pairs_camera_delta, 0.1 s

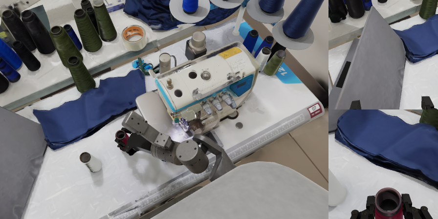R -128 80 805, -78 -15 61, 45 -82 37, 32. L -451 206 534, -6 -47 88, 100 -8 2, 72. Camera 882, 0 -41 -91

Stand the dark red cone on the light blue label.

R: position x=-1 y=-3 z=-3 rotation rx=+0.3 ry=-0.3 rz=+0.1 grip=-12
